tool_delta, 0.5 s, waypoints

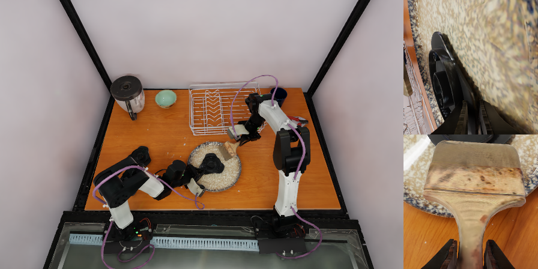R 158 867 512, -36 91 -19, -42 2 91, 18. L -19 948 400, 72 52 46, -44 85 -28, 8. Camera 967, -2 84 54, 100 2 0

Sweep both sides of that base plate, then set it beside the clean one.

R554501543508500484482 L499497500502499500497
